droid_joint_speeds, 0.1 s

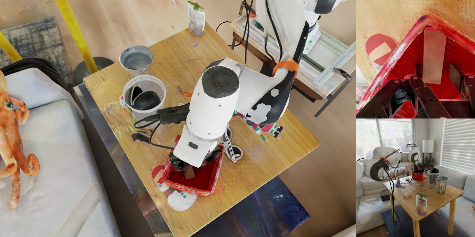R joints 9 50 7 -52 -7 115 -49, 813 188 22, 22 5 -97, -89 42 -18, 44. Camera 985 340 775, -30 -35 -89, -75 66 -1

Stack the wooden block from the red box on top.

[0.00, 0.00, 0.00, -0.01, 0.00, 0.01, 0.00, 0.50]
